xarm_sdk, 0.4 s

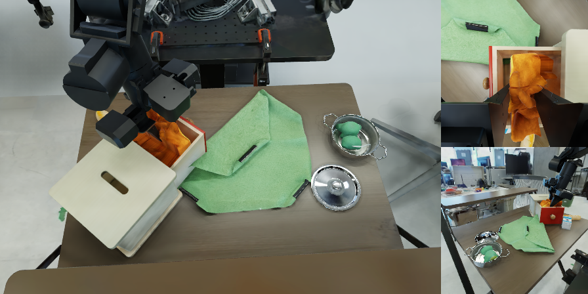R 508 -64 103, 23 21 -95, 80 -60 6, 25. Camera 776 36 563, -45 0 -89, 0 100 0
arm.set_servo_cartesian([508.1, -64.1, 103.2, 176.5, -17.6, 54.2])
arm.set_gripper_position(248)

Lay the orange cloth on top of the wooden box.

arm.set_servo_cartesian([501.1, -58.3, 121.1, 176.5, -17.6, 54.2])
arm.set_gripper_position(89)
